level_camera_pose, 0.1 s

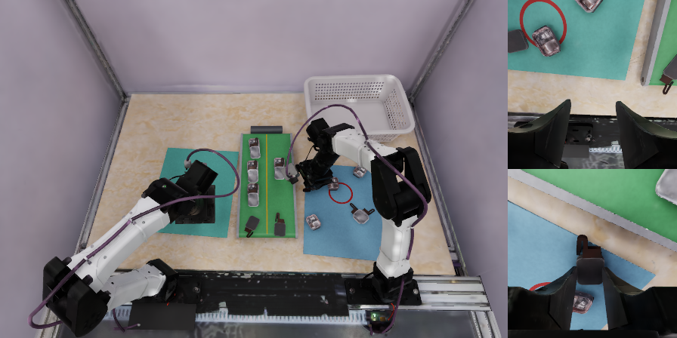R 171 930 491, -32 94 -13, -38 -1 92, 33. L -178 832 334, 1 93 37, 100 -1 0, 55. Camera 954, -3 86 51, 100 3 0
R543732373468594487462499592033 L456708333501593537600499500055

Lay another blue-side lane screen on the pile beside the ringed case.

R543732373467594487462499592047
